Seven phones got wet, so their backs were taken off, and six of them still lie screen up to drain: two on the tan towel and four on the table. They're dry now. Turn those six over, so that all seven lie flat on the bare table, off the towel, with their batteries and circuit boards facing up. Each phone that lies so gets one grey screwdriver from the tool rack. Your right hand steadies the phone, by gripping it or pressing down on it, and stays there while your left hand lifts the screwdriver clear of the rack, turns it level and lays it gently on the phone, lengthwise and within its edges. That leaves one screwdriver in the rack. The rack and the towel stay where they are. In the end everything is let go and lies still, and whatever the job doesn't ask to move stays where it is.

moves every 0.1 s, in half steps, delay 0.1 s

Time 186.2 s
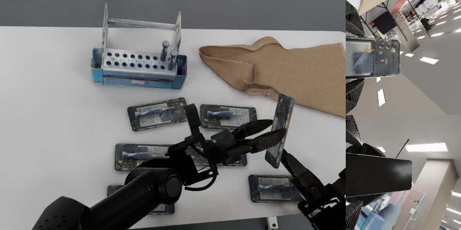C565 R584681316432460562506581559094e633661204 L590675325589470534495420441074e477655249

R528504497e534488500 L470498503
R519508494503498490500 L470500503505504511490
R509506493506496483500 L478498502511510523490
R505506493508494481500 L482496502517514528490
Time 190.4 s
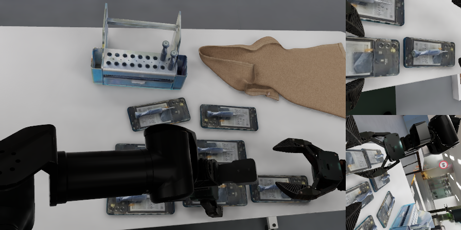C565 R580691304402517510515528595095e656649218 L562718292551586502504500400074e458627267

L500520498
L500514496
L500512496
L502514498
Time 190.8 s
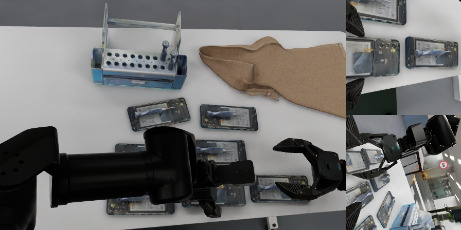C565 R580691304402517510515528595095e656649218 L562721292551586503505500400074e459628267

L500518498500502500490
L500512496
L500508496
L502506498
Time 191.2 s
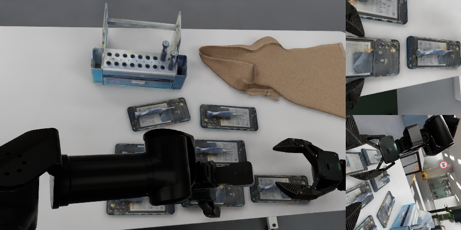C565 R580691304402517510515528595095e656649218 L562723292551586503504501400074e459628267

L500506498498500498521
L500504498498500498521
L498504498498500500518
L498506496498500502510
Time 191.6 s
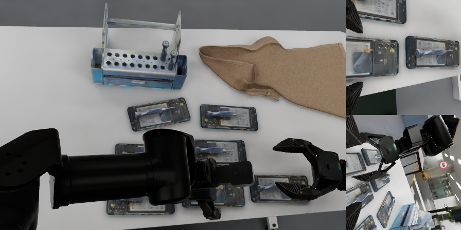C565 R580691304402517510515528595095e656649218 L562723292552586502503500400091e459629267

L498504496
hold
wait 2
L500482500
L498462500
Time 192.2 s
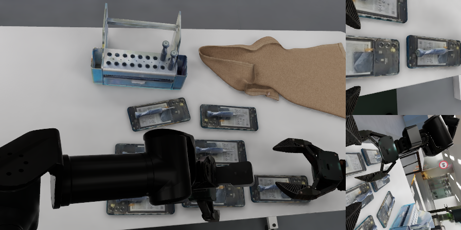C565 R580691304402517510515528595095e657649218 L562723290550586501503499400094e458628266

R500502498502498496500 L498452514507488493500
R500504498503498494500 L493456525511474487500
R496504498503496492500 L475466533508470485460
R494510497503494490500 L469468546508470485460
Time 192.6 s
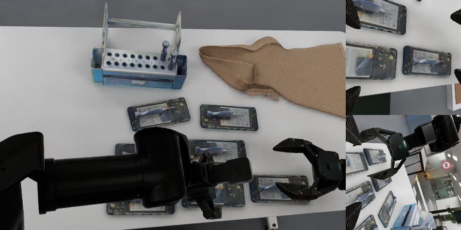C565 R580692304403520509514526595095e657649219 L559715295555582513518503402091e453628263

R494506499503496494500 L476478537507478491460
R494506497504498496500 L476482535505482493460
R491512493503496494500 L471480547505478489466
R489512491505496493500 L462480559507476491476e474506467
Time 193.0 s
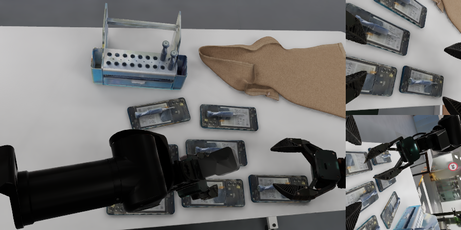C565 R579694303403525507513524596095e658648219 L553710304558577526534506406039e446628256

R489512493505496493500 L460482557507478491487
R489512491503496494500 L462480561507476491495
R487514489503496492500 L457480565507476491500
R491508493503496494500 L474486541503486494500
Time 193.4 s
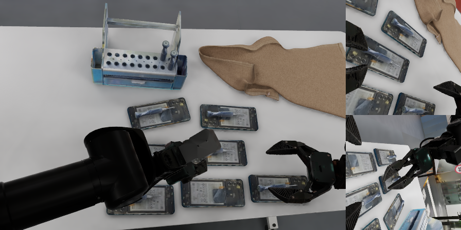C565 R576697301405530505512520597095e658648220 L546707316557572539549507413026e442628251

R491510493504496496500 L470488542504484496500
R489514491505496493500 L468482552505478493500
R485516488505496493500 L459478563507476493500
R489508491502496496500 L474486541506486495500
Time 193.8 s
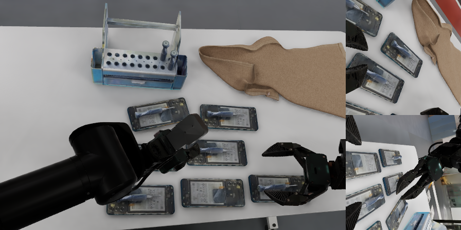C565 R575700300406534504510517598095e658648220 L539704325554568549561508421026e440628249

R489512489502496496500 L474486541505484493500
R487516487505496493500 L468480552505478491500
R482516486505494491500 L460478561505474493500
R482518482505494491500 L463476563507474493500e503516488
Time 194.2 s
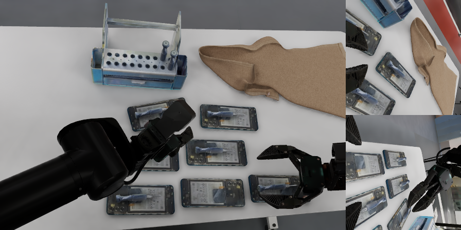C565 R572703298407538501507514599095e658648220 L533701335550564558572507431026e440629247

R482520482507494489500 L465474562507472491500e507522487
R484516486505494491500 L473480549507476491500
R486520483505494491500 L477478549507476491500
R486522485507494491500 L477480547507474491500
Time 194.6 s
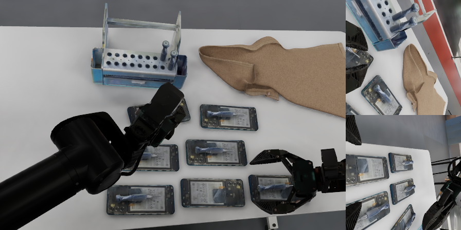C565 R570707295410544500504510599095e657648220 L527697346541559570583506445026e441632246

R487514487505494493500 L482480540507478493500
R489512491505494493500 L487486532505478493500
R491514493505496493500 L491488529505480493500
R493512493503496494500 L495490525503482494500
